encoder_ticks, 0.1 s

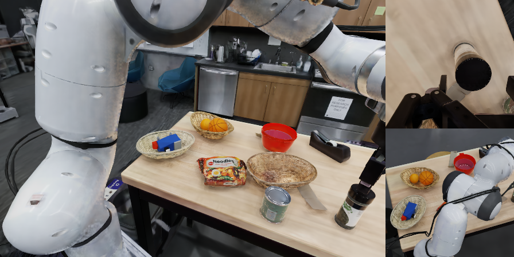R joints -49 17 1 -99 1 117 -119, 426 -481 149, 0 0 -100, -94 34 0, 76. Camera -109 -322 497, 73 48 -49, 56 -83 2
1488,2239,2056,920,2055,3377,693,76

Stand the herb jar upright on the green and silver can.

1489,2246,2056,918,2055,3382,693,76
